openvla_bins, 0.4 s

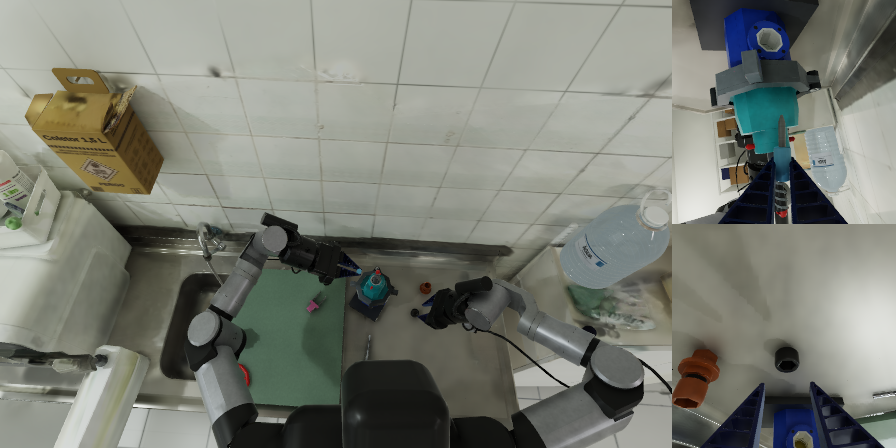R 268 269 1123, -30 31 90, -46 78 -43, 40. L 63 139 1059, 84 34 42, 21 -92 33, 13. Camera 1170, -1 -48 -88

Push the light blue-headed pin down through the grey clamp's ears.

128 128 128 128 128 128 99 142 118 136 105 123 107 0
